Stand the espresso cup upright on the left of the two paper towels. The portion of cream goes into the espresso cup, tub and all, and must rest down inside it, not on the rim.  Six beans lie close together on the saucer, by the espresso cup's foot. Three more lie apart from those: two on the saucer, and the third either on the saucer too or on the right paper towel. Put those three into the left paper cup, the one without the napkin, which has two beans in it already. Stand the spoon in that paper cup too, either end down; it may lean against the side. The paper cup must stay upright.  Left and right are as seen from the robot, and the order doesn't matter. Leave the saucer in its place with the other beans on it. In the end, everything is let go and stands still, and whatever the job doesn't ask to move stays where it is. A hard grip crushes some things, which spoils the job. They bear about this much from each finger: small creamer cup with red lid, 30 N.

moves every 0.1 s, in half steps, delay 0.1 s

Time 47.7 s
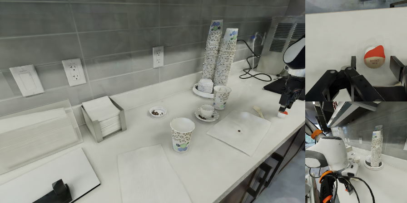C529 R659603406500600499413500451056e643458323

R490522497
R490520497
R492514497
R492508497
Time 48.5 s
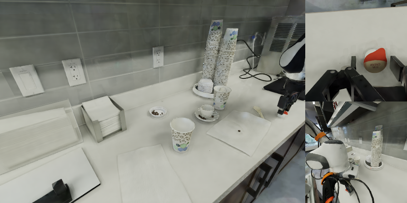C529 R658607406500600499413500451056e641459326

R496500497
R497500496
R497500496
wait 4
R498498500500502502480
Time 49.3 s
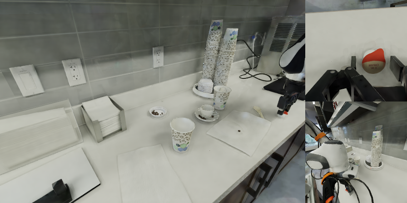C529 R658607406500600499413500451056e641459326

R498498500500502502480
R498498500500500500484
R500498500500500500494
hold
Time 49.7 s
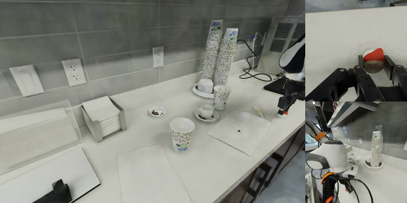C529 R658607406500600499413499451036e641459326

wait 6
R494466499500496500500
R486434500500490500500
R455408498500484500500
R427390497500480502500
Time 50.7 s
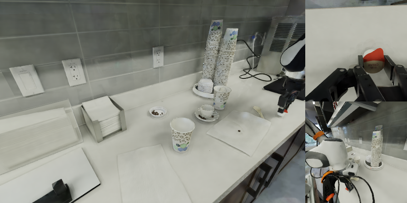C529 R656603407501600499415500448037e643458322

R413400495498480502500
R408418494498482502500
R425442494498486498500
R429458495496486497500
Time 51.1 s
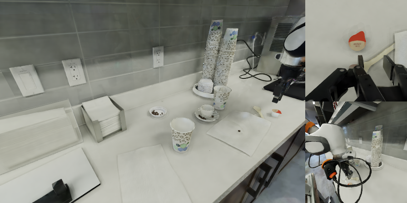C529 R642588407498600501422499437037e648455310

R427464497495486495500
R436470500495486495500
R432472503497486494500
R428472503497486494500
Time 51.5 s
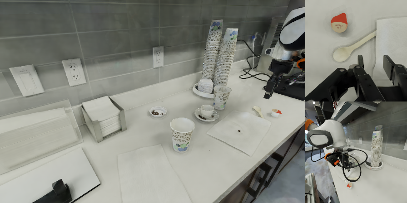C529 R631584407498600501427499432037e648455307

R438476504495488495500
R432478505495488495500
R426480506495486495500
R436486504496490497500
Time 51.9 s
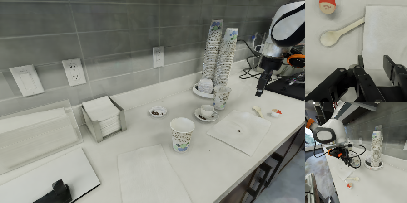C529 R619580407498600501434500425037e647454307

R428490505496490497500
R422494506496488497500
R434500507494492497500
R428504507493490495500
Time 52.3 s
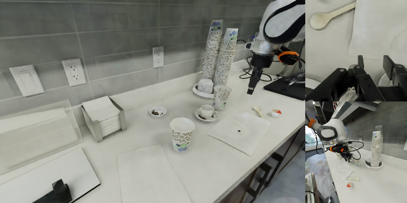C529 R608577407498600502440500420037e645454307

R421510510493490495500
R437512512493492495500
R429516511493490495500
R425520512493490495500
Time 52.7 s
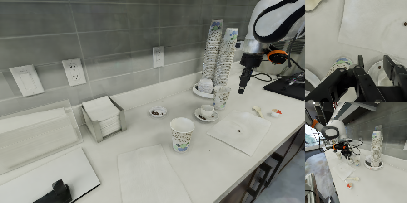C529 R598577407498600502446501416037e642455310

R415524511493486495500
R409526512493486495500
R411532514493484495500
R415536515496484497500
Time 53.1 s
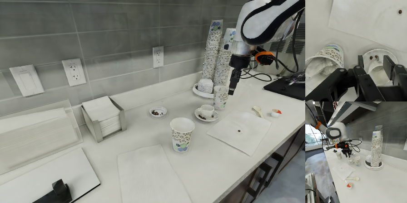C529 R587578407499600502451501413037e637455313

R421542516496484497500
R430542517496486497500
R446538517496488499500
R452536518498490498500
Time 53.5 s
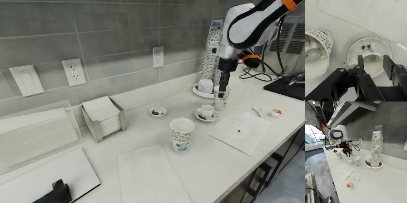C529 R576581406500600500457500410037e631457317

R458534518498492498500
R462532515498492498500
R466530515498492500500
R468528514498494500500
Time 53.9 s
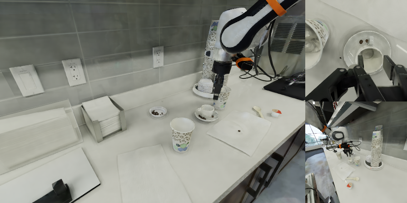C529 R571584407500600500461500408037e627458320

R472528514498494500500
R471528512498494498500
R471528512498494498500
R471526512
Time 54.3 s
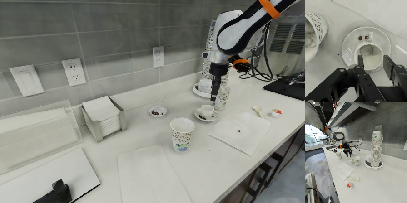C529 R569585408500600500463501407037e625459321

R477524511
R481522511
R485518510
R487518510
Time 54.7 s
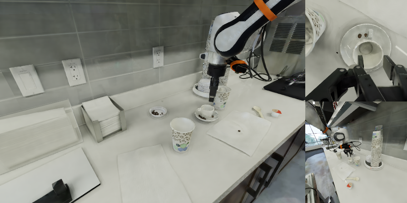C529 R568586408501600500464501407037e623460322

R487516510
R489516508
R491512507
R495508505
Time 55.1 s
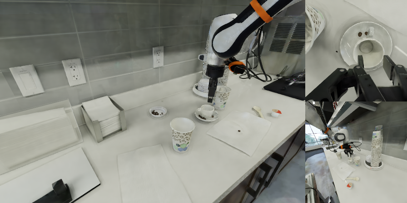C529 R566588409501600500464500407037e622460323

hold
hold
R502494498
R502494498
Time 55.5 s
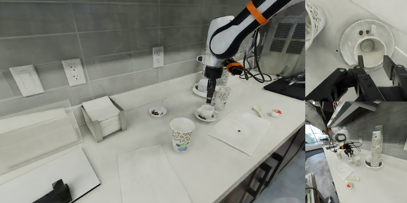C529 R565589409501600500465500406037e621461324

R503496496
R503496496
R503496496
R503496496
R503496496
R503496496
R528476494498508502520
R554458495498516502520
R580448494498522500517
R597446489498526500507
